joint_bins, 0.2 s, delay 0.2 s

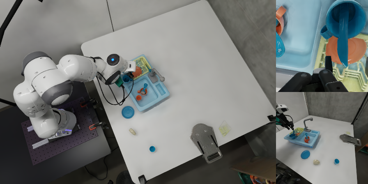R joints 4 17 8 -141 -13 172 7, 526 128 211, 24 7 -97, -30 95 -1, 45. Camera 380 -343 1449, 11 25 -96, 91 -42 0

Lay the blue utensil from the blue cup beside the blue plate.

130 133 126 131 128 130 128 129
